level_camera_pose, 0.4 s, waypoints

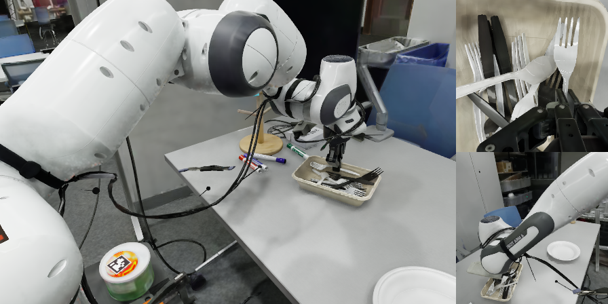R 295 529 804, 13 98 14, 51 -19 84, 7. Camera 579, -3 49 87, 100 7 0
R574632451513598514551481584007

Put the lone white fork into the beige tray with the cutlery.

R573632451513598514551481584000
